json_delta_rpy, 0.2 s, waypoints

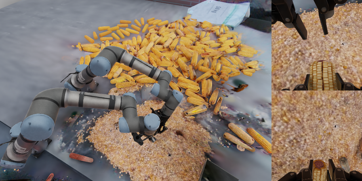R 680 -3 149, -16 24 -96, -87 43 25, 33. L 703 67 93, -28 -50 -82, -87 49 0, 50. Camera 833 -496 1114, -28 62 -73, 91 41 0

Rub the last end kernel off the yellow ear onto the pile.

{"right": {"position": {"x": 11.1, "y": 7.0, "z": -11.7}, "rotation": {"roll": 3.1, "pitch": 6.4, "yaw": 1.7}, "grip": 0.37}, "left": {"position": {"x": 0.4, "y": 0.2, "z": 0.9}, "rotation": {"roll": 0.0, "pitch": -0.3, "yaw": 0.0}, "grip": 0.11}}
